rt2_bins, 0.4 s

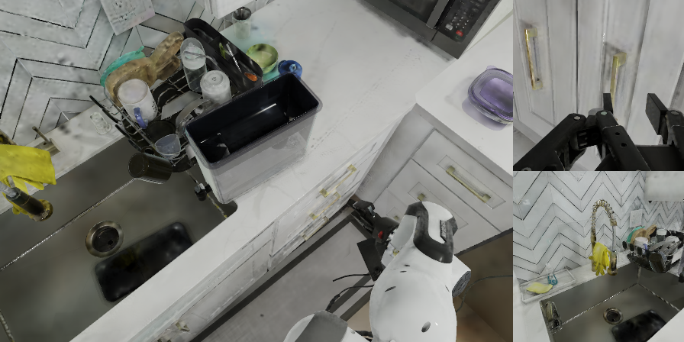R 649 -236 171, 63 52 -58, 34 49 80, 37. Camera 253 -13 1118, 44 7 -89, 16 -99 0

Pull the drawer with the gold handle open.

0 140 135 116 136 126 123 146
